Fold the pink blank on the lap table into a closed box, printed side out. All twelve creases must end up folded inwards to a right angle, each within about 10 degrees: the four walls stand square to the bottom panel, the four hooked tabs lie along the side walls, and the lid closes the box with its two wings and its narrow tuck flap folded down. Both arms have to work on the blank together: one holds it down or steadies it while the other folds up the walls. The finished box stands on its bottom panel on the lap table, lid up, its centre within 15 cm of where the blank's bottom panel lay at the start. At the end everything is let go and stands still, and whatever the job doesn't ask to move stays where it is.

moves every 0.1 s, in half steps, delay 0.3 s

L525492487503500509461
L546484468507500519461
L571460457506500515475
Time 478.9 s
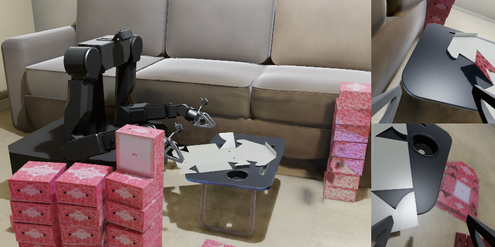C520 R498682635575560473496462407099e386674645 L537685744588538471481473406099e426681783

L553468457503504509500e587496487
L517486460492500514500e546496487
L492496456482500520500
L495488457477496519500
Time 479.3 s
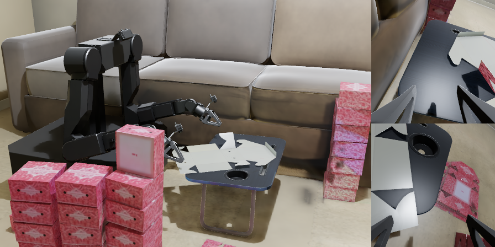C520 R498682635575560473496462407099e386674645 L545681741583549474485474405058e435682780

L498472448474494516500
L500470453472492517500e529496468
L497476458473494519500e530494483
L499468456479498512500
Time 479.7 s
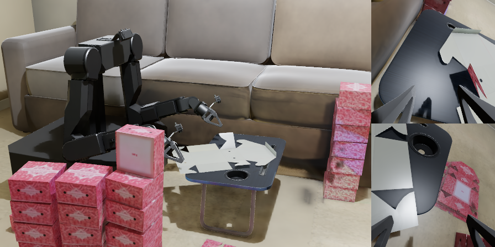C520 R498682635575560473496462407099e386674645 L545680733575559469493460409059e442681774

L499466456475494513500
L497474450474496516500e528492471
L501480455475496513500e532492488
L506486475489498506500
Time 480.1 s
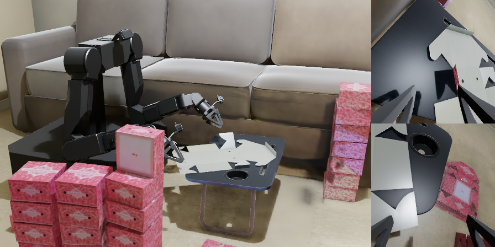C520 R498682635575560473496462407099e386674645 L544679727568563463504446416059e446680769

L508498482496500501481
L508504480499502498481e520496514
L505510479500502500491e523496523
L507508485506504498500
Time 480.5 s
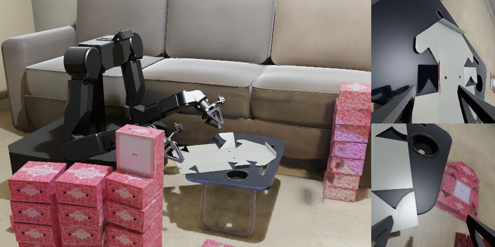C520 R498682635575560473496462407099e386674645 L543676720564563456512435425054e449679765

L509506484
L506508481
L504508482e518496515
L503504484e519496517
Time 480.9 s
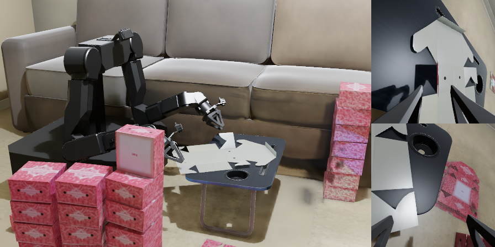C520 R498682635575560473496462407099e386674645 L544678718564563456513435425039e452679768

L504498494506502498500
L506496498
L504496494
L502496495
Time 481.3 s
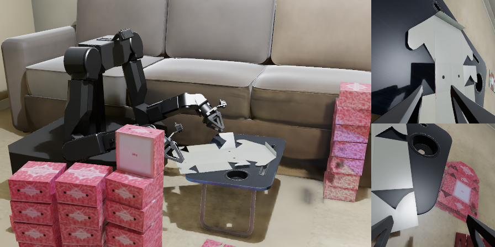C520 R498682635575560473496462407099e386674645 L544679716563563455513435425039e454678769

L502498495
L502498495
L500498496
hold
hold
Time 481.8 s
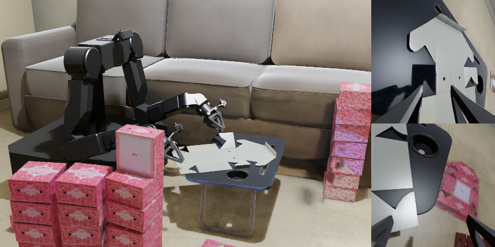C520 R498682635575560473496462407099e386674645 L545679716564563456512435425039e455678769

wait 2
L514512493
L525524487
L525530487
L516524496e518496515
L514520497e519494517
L514514497
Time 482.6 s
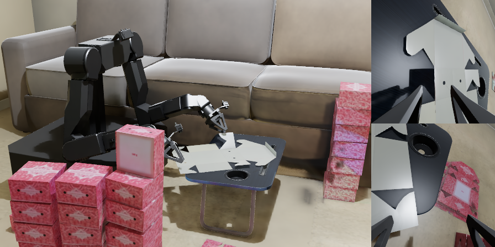C520 R498682635575560473496462407099e386674645 L548681714564563456511436424039e456678769

L515516499
L506512498
L506510498
L509508497e514496514
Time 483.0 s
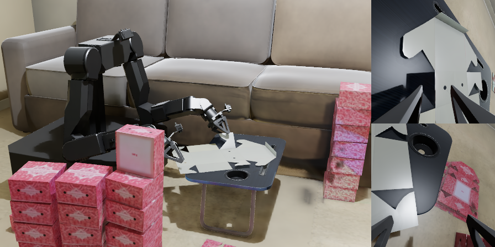C520 R498682635575560473496462407099e386674645 L551684712564563456512435425039e459677769

L511512494e516494515
L511512500
L505510502
L501506502
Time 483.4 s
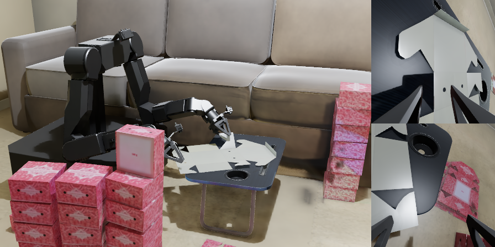C520 R498682635575560473496462407099e386674645 L553685710564563456512435425039e461676770

hold
L501502502498502501495
L500502500498502501495
L502502506500498500495
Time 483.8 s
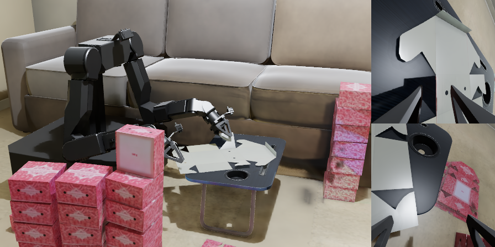C520 R498682635575560473496462407099e386674645 L553687710564563456512435425039e462676770

L501502504500500500495
L500500500500500500495
L501502502500500500495
L500500500500500500495
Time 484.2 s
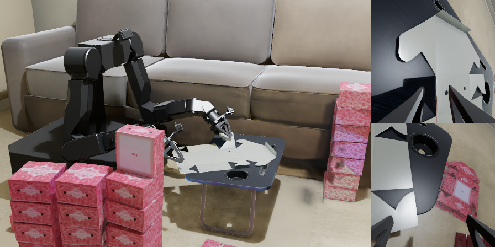C520 R498682635575560473496462407099e386674645 L553687710564563456512435425032e462676771

L501502502500500500495
L500500500500500500495
L498502501500500500495
L500500500500500500495
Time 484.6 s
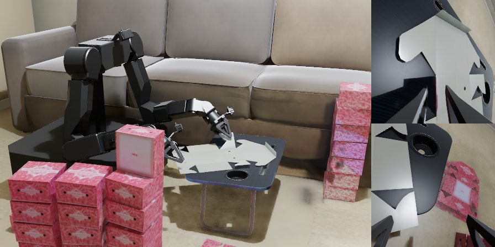C520 R498682635575560473496462407099e386674645 L553687710564563456512435425023e462676771

L498500501500500500495
L500500500500500500495
L500500500500500500495
L500500500500500500495
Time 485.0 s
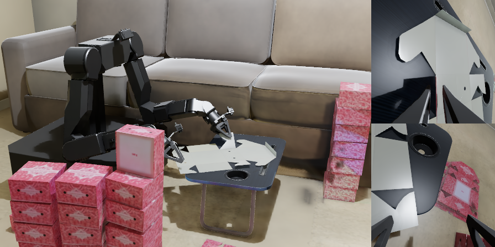C520 R498682635575560473496462407099e386674645 L553687710564563456512435425016e462676771

L500500500500500500495
L500500500500500500495
hold
hold
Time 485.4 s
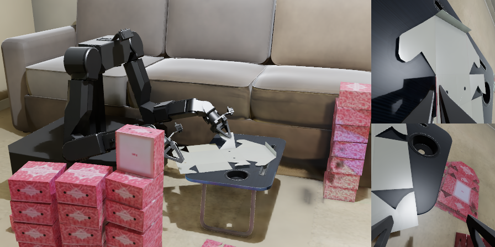C520 R498682635575560473496462407099e386674645 L553687710564563456512435425002e462676771

hold
L500500500500500500507
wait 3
R521490492500500500495 L509498495508502499500
R543480484500500500495 L519496489516502498500
R564472477499500498495 L531490480523504494500
R567478480499500498495 L533490473525506493500
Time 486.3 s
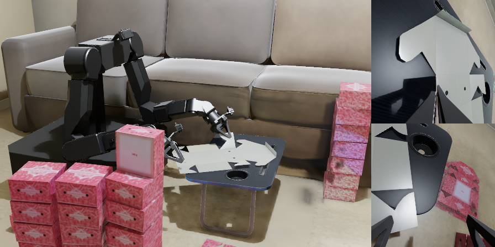C520 R498681635575560473497462408097e389674644 L553687710563564456512436424002e464675770

R569500492510490498495 L531496474526508495500
R577510501520480497495 L532498476526508497500e559466491
R550510492512490498495 L520500486518504498500e542476497
R548512485510490498495 L522498485519504495500
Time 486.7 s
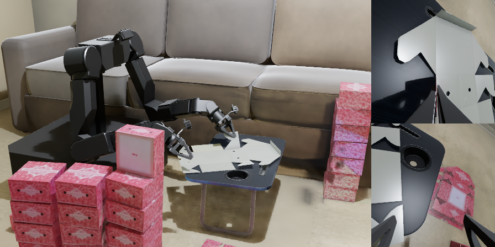C520 R509676631577559474497462407090e397673641 L559685707565567464507447416002e471671768

R562518494516482496495 L523500481525506493500
R557514481510490498495 L522500479521506494500
R554512480512488498495 L520502478521506494500
R561520492516480498495 L523502475527508492500
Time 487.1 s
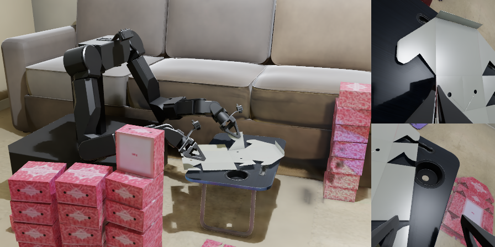C520 R522678633582557494510475404081e407670638 L565683703567569472502461408002e480665766

R551520475510490503495 L519506476521506494500
R552514473511490500495 L517508481519506495500
R554520484514484497495 L513508476519506495500
R549524478511490502495 L509510478518506496500
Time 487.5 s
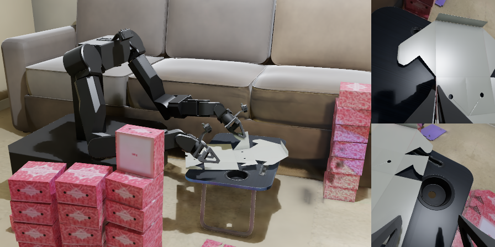C520 R533679634584554507520483404074e416666634 L569682701569569480498474404002e486661764

R541518479510492503495 L505508479515506494500e520478486
R536518487509492501495 L504508482513506495500e517480489
R533516486510494503495 L504506482512506498508
R526512490507494502495 L504508488510502498500
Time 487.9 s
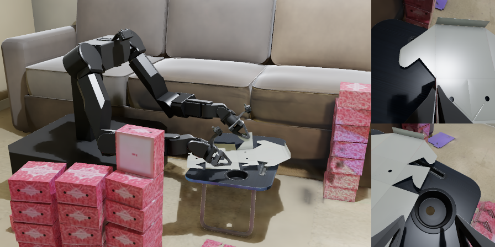C520 R544681633584549522531491405066e427658630 L573682697573567485493486401002e491656760

R523510492505496502495 L505508490510502498500
R518512496503496503495 L500508489508504499500
R515508499503496501495 L498506490506504498500
R510504503503498501495 L500504487508504497500
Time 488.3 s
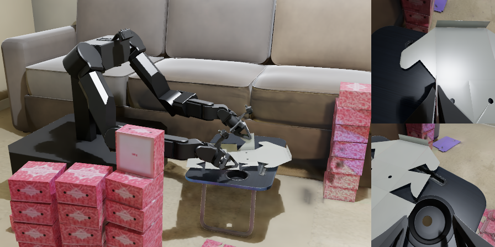C520 R549682631583548529535496407058e434653627 L575682696573567488491492401002e493653759

R506502504501500502495 L505504483511504496500
R504500505500500500495 L506504481513506495500
R507498506500498500495 L504502482511506496500
R505500507500498500495 L500502487506502498500
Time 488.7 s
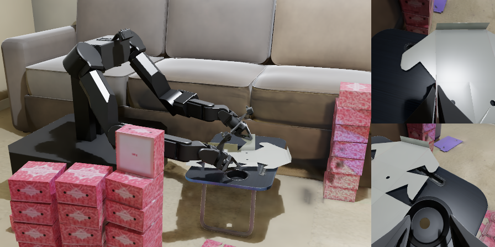C520 R551683630583547531536497407051e437650626 L576683695574566489489496401002e494652758

R506498504500500500495 L496502489
R505498507500500500495 L496502489
R503498508500500500495 L494502489e506494498
R503496501499500498495 L494502489e506494498
